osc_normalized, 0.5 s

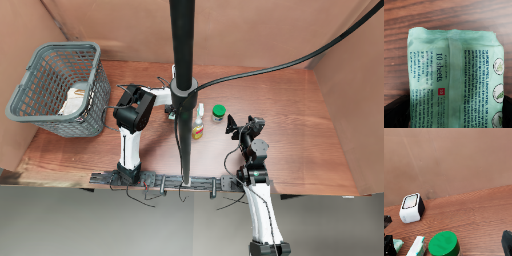R 244 -213 209, 99 17 0, 16 -94 -29, 99. L 390 84 21, 35 7 -94, 0 -100 -8, 69. Camera -159 -11 880, 45 0 -89, 4 -100 2

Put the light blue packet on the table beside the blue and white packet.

[0.000, 0.000, 0.000, 0.000, 0.000, 0.000, -1.00, -0.001, -0.002, 0.002, 0.003, 0.000, 0.001, -0.32]
